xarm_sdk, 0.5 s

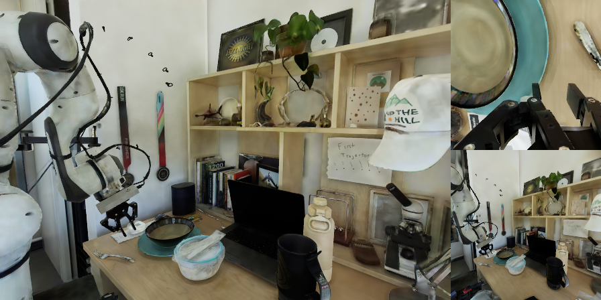R 330 292 89, 36 -7 -93, -93 -2 -36, 35. Camera 85 -560 504, 65 75 -12, 75 -66 0
arm.set_servo_cartesian([330.4, 292.0, 89.1, -159.1, -4.1, -90.4])
arm.set_gripper_position(340)

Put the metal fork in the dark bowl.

arm.set_servo_cartesian([296.2, 279.9, 82.5, -172.1, -2.9, -69.4])
arm.set_gripper_position(336)
